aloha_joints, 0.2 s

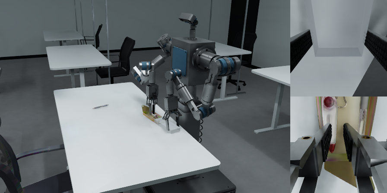R joints 144 -86 -141 -105 56 128 -25, 236 -122 30, 0 0 -100, 98 19 0, 18. L joints -86 -110 165 -118 15 145 15, 194 152 20, -4 16 -99, -98 -19 1, 74. Camera 951 1673 861, -32 -88 -34, -94 35 0
[-1.503, -1.915, 2.878, -2.064, 0.270, 2.528, 0.256, 0.79, 2.518, -1.500, -2.459, -1.833, 0.983, 2.231, -0.442, 0.19]

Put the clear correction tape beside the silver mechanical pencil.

[-1.503, -1.915, 2.878, -2.064, 0.270, 2.528, 0.256, 0.69, 2.517, -1.495, -2.458, -1.834, 0.978, 2.226, -0.441, 0.18]
